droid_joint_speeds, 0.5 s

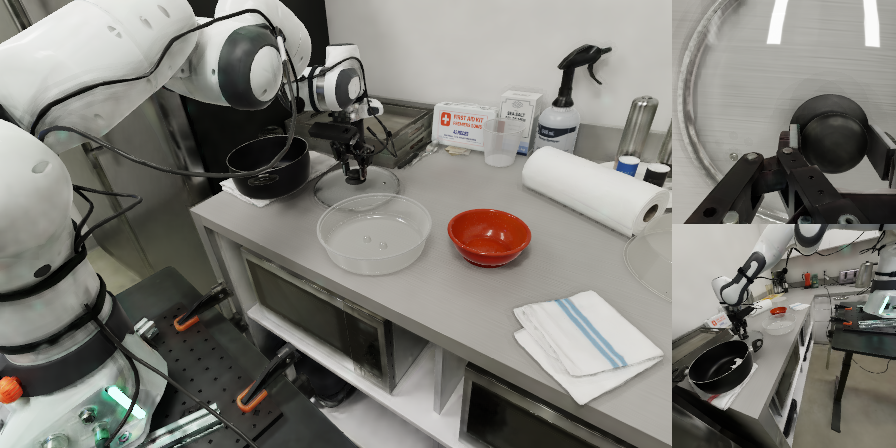R joints 15 74 9 -51 -12 125 15, 728 265 50, 0 0 -100, -16 99 0, 47. Camera 41 -464 578, 52 64 -57, 71 -69 -12

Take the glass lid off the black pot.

[0.00, 0.00, 0.00, 0.00, 0.00, 0.00, 0.00, 0.15]
